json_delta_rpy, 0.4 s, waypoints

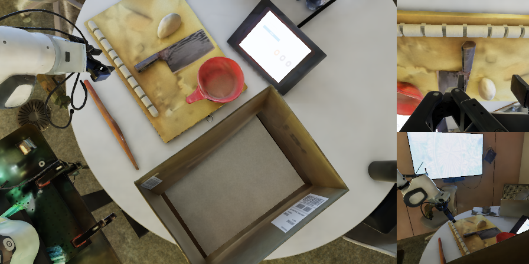R 510 316 187, 47 6 -88, -7 100 3, 60. Camera 555 -66 933, 11 7 -99, 85 -53 5

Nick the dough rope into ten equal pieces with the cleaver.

{"arm": {"position": {"x": -0.2, "y": -0.1, "z": 0.9}, "rotation": {"roll": -0.2, "pitch": 0.2, "yaw": 0.1}, "grip": 0.71}}
